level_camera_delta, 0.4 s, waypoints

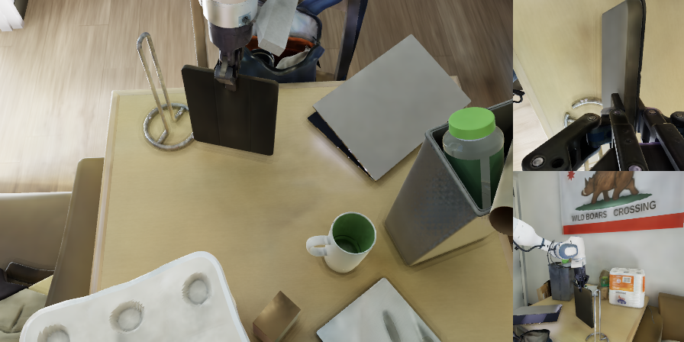R -47 717 563, -2 100 -7, -23 -8 -97, 13. Camera 974, 0 89 46, 100 0 0

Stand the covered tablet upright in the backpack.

R522454574500495500487
